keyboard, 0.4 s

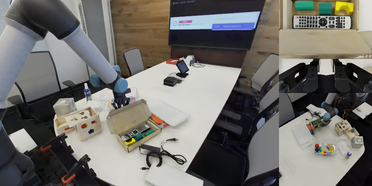R -125 514 754, 15 97 -21, -80 -1 -60, 23. Camera 636, -1 45 89, 100 3 0

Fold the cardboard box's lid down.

> d13 r7 s18
